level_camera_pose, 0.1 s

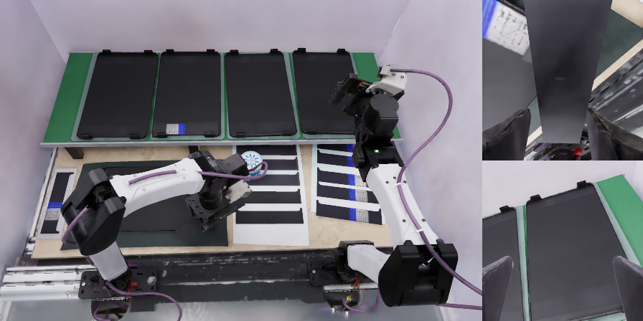R 319 658 594, 14 7 99, 96 22 -15, 90. L -82 888 319, -1 100 -1, 57 0 -82, 50. Camera 963, 3 87 50, 100 -3 0
R580665399514507599596522485090 L479722330499600499557500418050

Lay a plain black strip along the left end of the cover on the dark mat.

L458722334501600500579499438045
